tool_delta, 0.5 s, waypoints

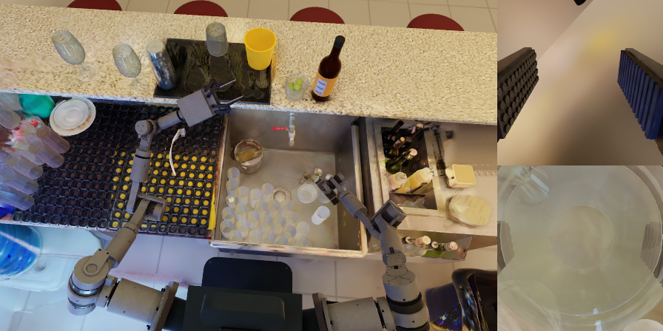R 425 1527 497, 26 94 23, 59 4 -81, 78. L -35 807 612, 90 -39 21, -41 -57 71, 52. Camera 1602, 1 92 39, 100 -1 0

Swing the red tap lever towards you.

R502494453500500500502 L502498500500500500502
